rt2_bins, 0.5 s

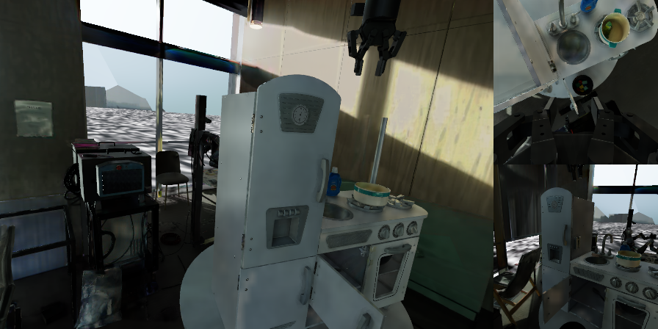R 491 -130 914, 10 -15 -98, -61 -79 5, 43. Camera 143 510 780, 78 -59 -21, -59 -80 8

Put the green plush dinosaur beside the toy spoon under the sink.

0 171 38 32 160 119 123 126
